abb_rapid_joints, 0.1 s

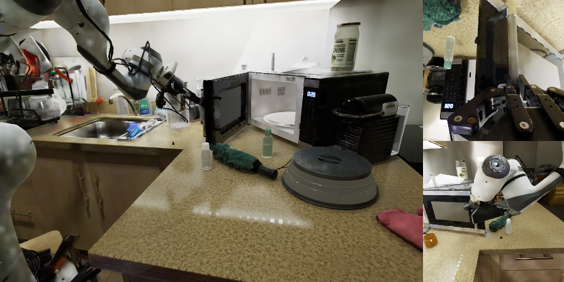R joints 53 27 -30 -99 -56 142 98, 727 249 196, 71 -39 -58, 47 88 -2, 16. Camera 79 -511 387, 63 70 -33, 73 -68 -4
MoveAbsJ [53.2,27.0,-29.9,-99.3,-55.9,141.8,98.1], vmax, fine, tool0;
g_MoveTo 15.9;

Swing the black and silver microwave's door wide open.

MoveAbsJ [56.0,34.3,-26.4,-87.3,-49.6,130.5,99.8], vmax, fine, tool0;
g_MoveTo 0.0;
